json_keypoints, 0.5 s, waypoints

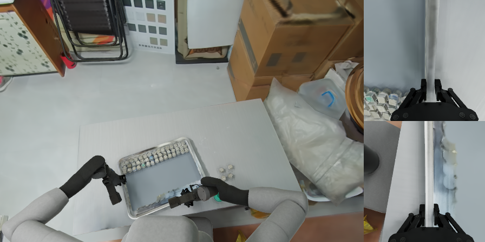R 256 -42 49, 3 43 -90, 91 36 20, 14. L 332 283 42, -1 -18 -98, -36 92 -16, 14. Camera 52 -44 1221, 50 1 -87, 2 -100 0
{"right": {"points": [251.9, -93.5, 157.6, 240.3, -48.3, 45.8, 270.9, -36.1, 52.6]}, "left": {"points": [334.1, 304.7, 160.3, 326.1, 299.1, 39.4, 338.6, 267.7, 44.9]}}

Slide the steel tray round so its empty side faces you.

{"right": {"points": [209.9, -69.6, 158.1, 209.0, -20.4, 48.2, 228.0, -15.4, 52.1]}, "left": {"points": [342.7, 313.5, 160.9, 336.6, 301.5, 41.2, 341.7, 282.4, 44.6]}}
